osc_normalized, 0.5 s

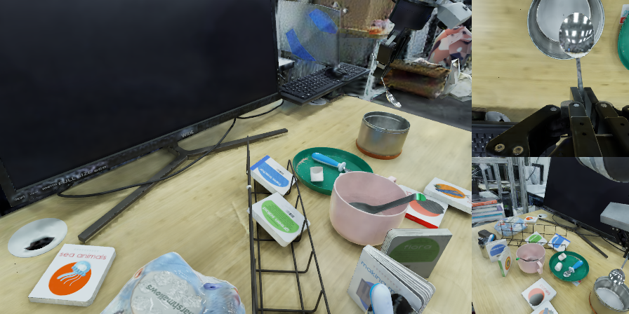R 618 -290 206, 21 1 -98, -3 100 0, 9. Camera 351 502 432, 57 -62 -54, -72 -69 3

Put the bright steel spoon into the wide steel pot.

[-0.015, -0.059, -0.005, 0.003, 0.013, 0.043, 1.00]
